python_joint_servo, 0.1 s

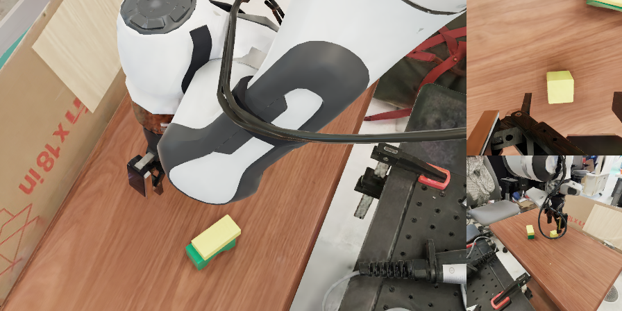R joints 1 36 1 -116 -4 155 19, 599 22 49, 2 0 -100, 22 98 0, 84. Camera 356 350 863, 20 -41 -89, -90 -44 0
arm.servo_j([0.017, 0.636, 0.012, -2.023, -0.078, 2.705, 0.325])
arm.gripper.move(0.084)

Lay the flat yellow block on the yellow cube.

arm.servo_j([0.078, 0.491, 0.003, -2.195, -0.047, 2.704, 0.457])
arm.gripper.move(0.088)
